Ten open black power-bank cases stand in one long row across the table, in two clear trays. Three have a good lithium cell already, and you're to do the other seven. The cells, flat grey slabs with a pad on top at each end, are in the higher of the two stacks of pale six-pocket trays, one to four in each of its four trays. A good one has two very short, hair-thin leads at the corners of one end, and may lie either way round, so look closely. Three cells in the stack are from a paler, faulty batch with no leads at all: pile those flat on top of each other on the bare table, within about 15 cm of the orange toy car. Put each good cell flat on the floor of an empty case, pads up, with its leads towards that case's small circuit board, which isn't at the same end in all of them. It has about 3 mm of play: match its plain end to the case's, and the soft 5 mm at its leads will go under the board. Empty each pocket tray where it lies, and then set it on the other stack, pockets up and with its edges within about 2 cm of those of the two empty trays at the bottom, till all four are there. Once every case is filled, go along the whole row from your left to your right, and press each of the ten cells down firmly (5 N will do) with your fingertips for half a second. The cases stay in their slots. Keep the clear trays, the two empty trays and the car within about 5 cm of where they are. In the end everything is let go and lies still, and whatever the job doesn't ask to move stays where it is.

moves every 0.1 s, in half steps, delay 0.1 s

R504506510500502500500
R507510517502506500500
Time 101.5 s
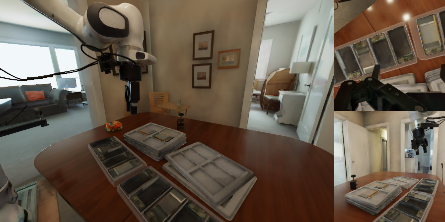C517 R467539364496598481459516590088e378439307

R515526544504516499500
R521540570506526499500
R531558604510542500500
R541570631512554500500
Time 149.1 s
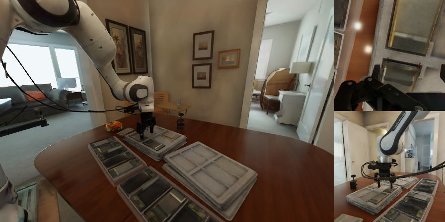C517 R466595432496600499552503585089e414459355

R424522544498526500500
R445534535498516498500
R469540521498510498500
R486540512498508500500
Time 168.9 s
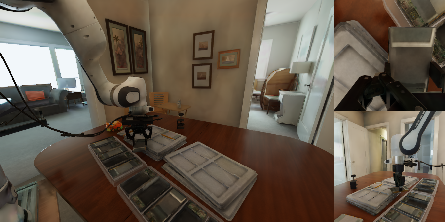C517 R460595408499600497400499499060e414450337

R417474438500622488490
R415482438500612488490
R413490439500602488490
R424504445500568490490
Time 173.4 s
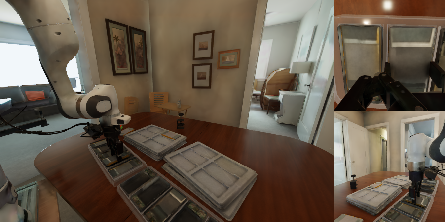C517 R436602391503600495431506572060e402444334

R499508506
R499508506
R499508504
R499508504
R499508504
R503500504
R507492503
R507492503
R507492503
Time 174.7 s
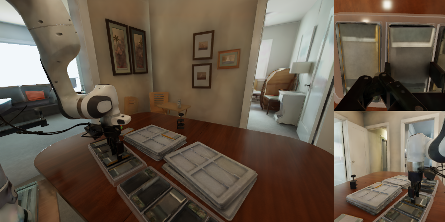C517 R436603392503600495431506572060e403445334

R506508497
R508504497
R508500499
R508496499
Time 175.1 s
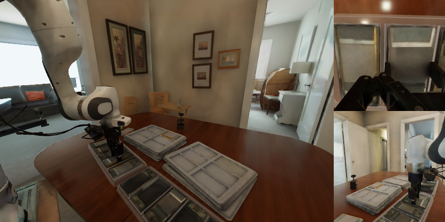C517 R436604392502600495431505572060e404445335

R506494497
R502494498
R497494496
R495494497
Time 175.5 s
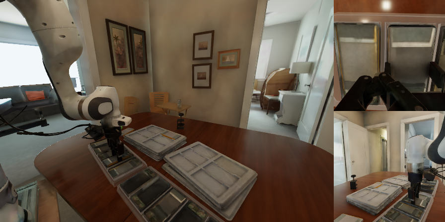C517 R436604393502600495431505572060e404445335

R495494497
R495494497
R495494497
R495494497
R495494497
R495494497
R495494497
R497494496
R497494496
R497496496
R497496496
R499498496
hold
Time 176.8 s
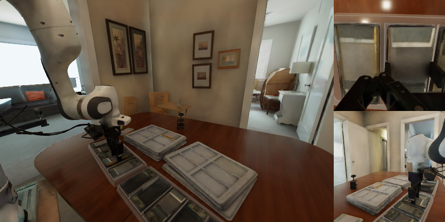C517 R436603392503600495431505572060e404445335

hold
hold
hold
R502502500500500500514
R502502500502500500511
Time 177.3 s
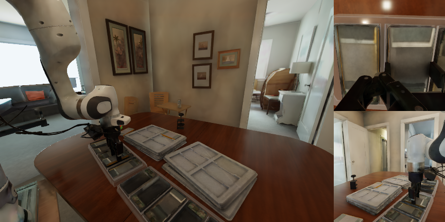C517 R436603392503600495431506572060e403445335

R502502500502500500511
hold
hold
hold
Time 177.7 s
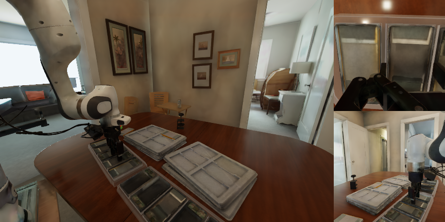C517 R436603392503600495431506572071e403445334

hold
hold
hold
hold
hold
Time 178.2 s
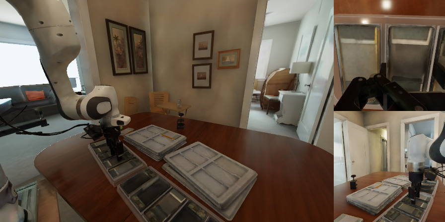C517 R436603392503600496431505572071e403445334

R503490504500496500517
R505478505498492500517
R530462524498476500515
R551448541498462500506
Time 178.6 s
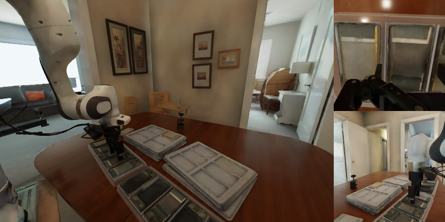C517 R437602393504600496429505570085e403445334

R586452571496440501500
R612460594496422501500
R625478610494406503500
R630498619494394503500
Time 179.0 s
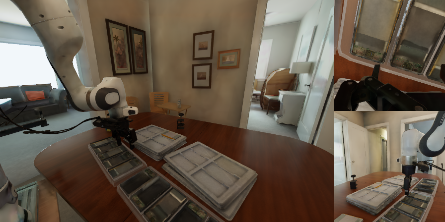C517 R449594401508600498411508546088e404445333

R631516623493388505500
R631526625493386505500
R634528631493386505500
R637528634495384505500
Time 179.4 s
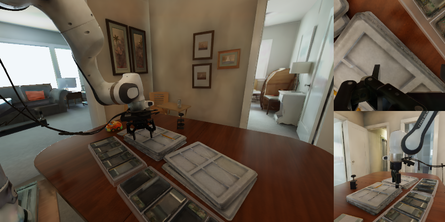C517 R469591416510599501401510491088e415451339

R633526635495392505500
R630526633497400505500
R617534625497420507500
R606540617499434506500
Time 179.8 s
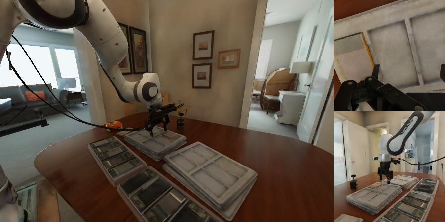C517 R488591432510599504420511442088e429462344

R584552598499456506500
R566560585499474506500
R538560563499486508500
R520556548497492507500
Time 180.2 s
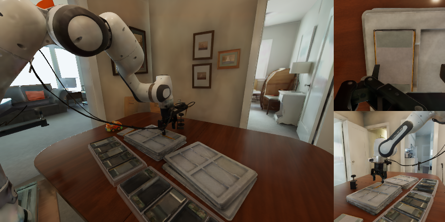C517 R502595442509599506433511426088e439474349

R504542536497494507500
R495528529497494505500
R490518526497494505500
R487514522497494505500
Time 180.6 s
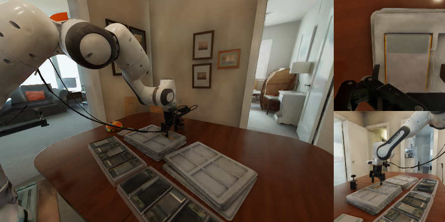C517 R505599445508599506434510426088e442480352

R487514520497496505500
R487516518497496505500
R489516518
R492512513
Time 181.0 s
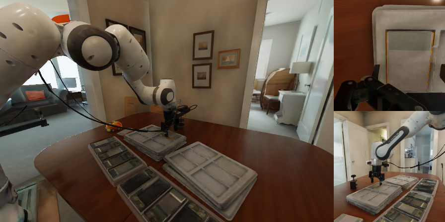C517 R504600446507600505435509425088e442481353

R497508507
hold
hold
R501496496
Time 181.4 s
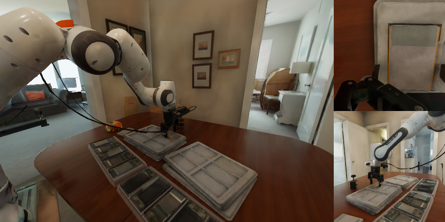C517 R503602448506600505436508424088e442484354

R499496496
R499498496
R497498496
R497498496
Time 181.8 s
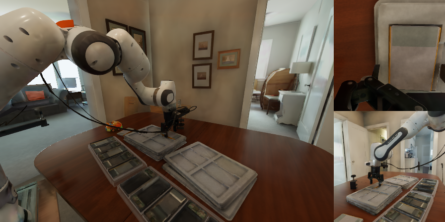C517 R504601448506600505435508424088e442484354

R497496496
R497496496
R497496496
R497496496
R497496496
R497498496
R497498496
R497498496
R497498496
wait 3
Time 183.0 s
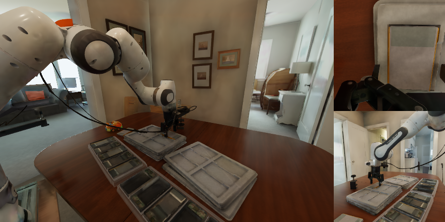C517 R503601448506600505435508424088e442483354

hold
hold
hold
R500502502502500500460
R500502502502500500460
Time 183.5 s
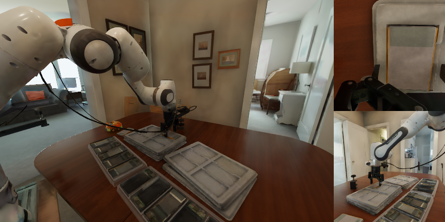C517 R503601447506600505435507424087e442483354

R500502502502500500460
R502500502502500500469
R502500502502500498479
R500502500500500500483
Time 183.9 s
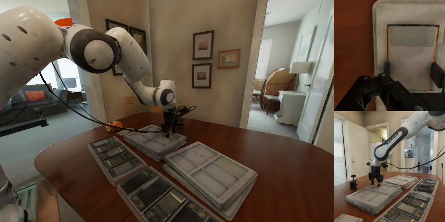C517 R503601448506600505435508424062e442483354

R500500500500500500483
R500500500500500500483
R500500500
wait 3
R500488500
R500474500
R500454502
R498438500
R469438509500512500490
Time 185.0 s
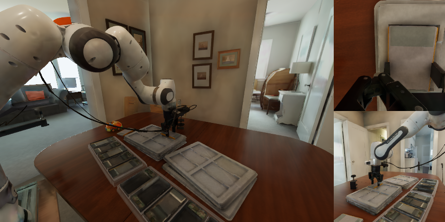C517 R504599448507600506435509424062e441481353

R440446516498520502490
R392462531496542503490
R357474543496560503490
R332484553494578501490
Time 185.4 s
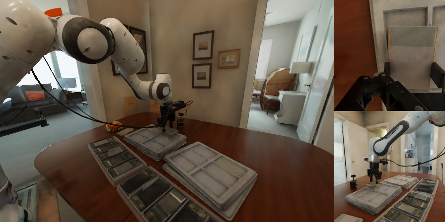C517 R493592453507600506424509436062e436476355

R324488554494590501490
R326488554496600499490
R332488551496604499490
R336488550496606499490
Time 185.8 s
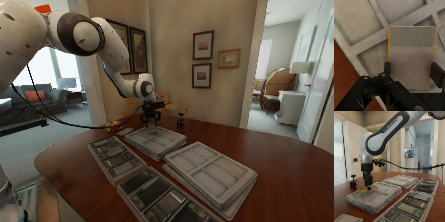C517 R468592462506600501405507471062e426472361

R338488550494606499490
R344492549494596499490
R348494552494588499490
R368506549496570499490
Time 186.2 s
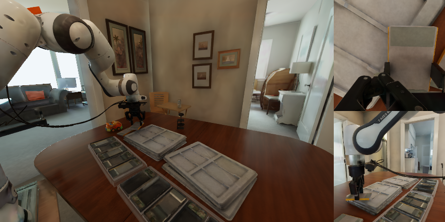C517 R441592470505600497402505521062e414470368

R384516549496554499490
R419536541496534499490
R447552535496520499490
R476556528496512499490
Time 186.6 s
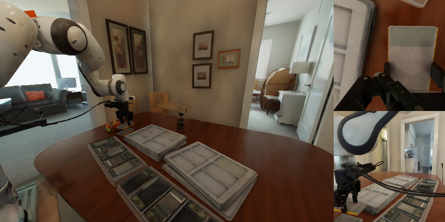C517 R423594475504600496411506544062e406471372

R496552525498508498490
R504542526500506498490
R506536525
R504530524
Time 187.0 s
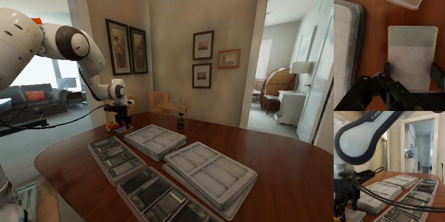C517 R421601475504600494412506547062e405475375

R502528524
R500520524
R500514524
R500510524
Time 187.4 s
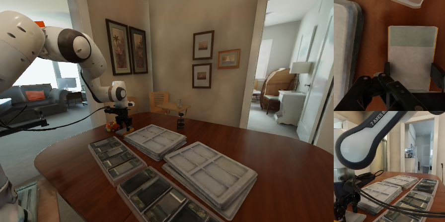C517 R421604475503600494412506548062e406477376

R500506524
R501506520
R504504514
R505502505
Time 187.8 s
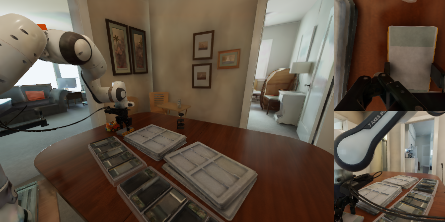C517 R420605478504600495413506548062e406479377

R506500499
R504500497
R501498496
R501498496
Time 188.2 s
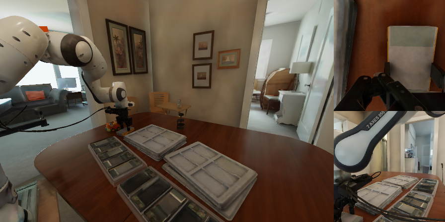C517 R421605479505600494413507548062e405480378

R499498496
R499498496
R499498496
R499498496
R499498496
R499498496
R499498496
R499498496
R499498496
R499498496
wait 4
R499498496498500502514
R499498496498500502511
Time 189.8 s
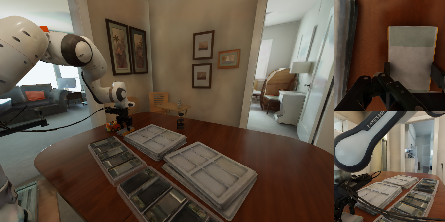C517 R421605478505600494413507548062e405480378

R500498498500500502511
hold
hold
R496502501
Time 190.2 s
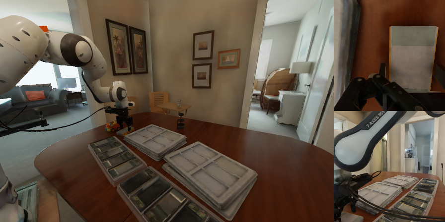C517 R421605478505600493413507549073e406480378

R494502501
R496504501
R496502501
hold
hold
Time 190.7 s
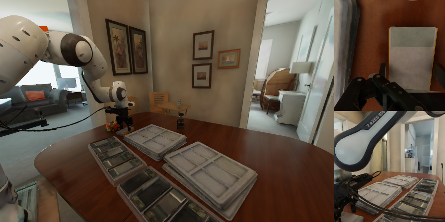C517 R421605478504600493413507549073e406479378

R500488502
R502476502
R522448488502504502469
R543426475502506502469
R585426446503510504472
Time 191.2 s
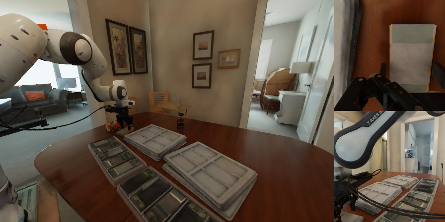C517 R422602478504600495413506549065e407477376

R617434421501512504482
R638456401501514506491
R646476396503516506500
R646490398505516505500
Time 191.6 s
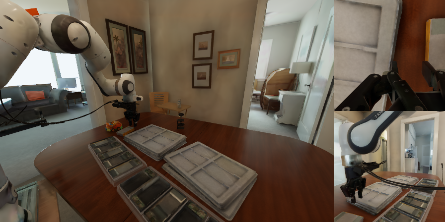C517 R441592468502600496417504555042e412470368

R642498402507516505500
R632504412507514503500
R623506422507512503500
R599516438504508501500
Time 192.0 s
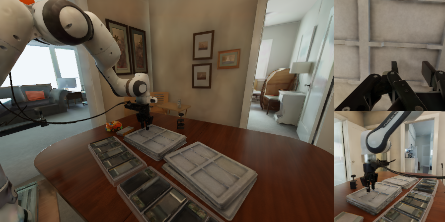C517 R464592453499600499422500562042e420466360

R581526451
R551534474
R529542491
R513542506
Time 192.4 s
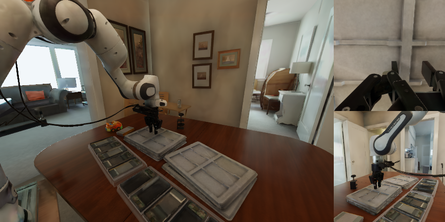C517 R477595444499600500423499564042e424466356

R506540511
R506528513
R508518513
R510512513
